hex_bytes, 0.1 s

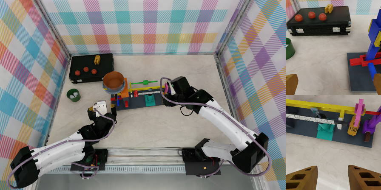R 127 756 414, -31 82 49, 93 15 35, 36. L -233 821 398, -19 33 92, 98 7 17, 90. Camera 960, -1 87 50, 100 1 0

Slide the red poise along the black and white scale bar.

82175683F7D87EC8149DC80076283B8417F27D506B
